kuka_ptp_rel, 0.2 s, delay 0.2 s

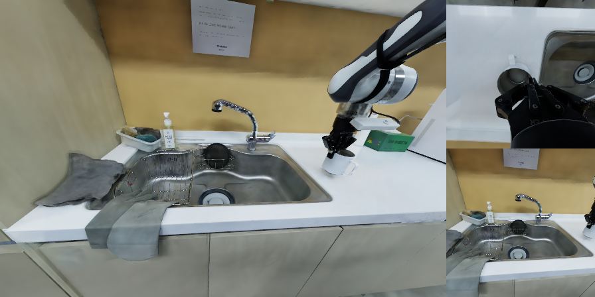R joints 8 14 -25 -114 7 129 -20, 575 -169 398, 0 -2 -100, 2 100 -2, 6. Camera 125 363 662, 88 -14 -45, -13 -99 6

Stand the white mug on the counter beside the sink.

PTP_REL {A1 0.01, A2 0.41, A3 0.00, A4 -0.08, A5 0.28, A6 0.40, A7 -0.16}
GRIP(30.8)
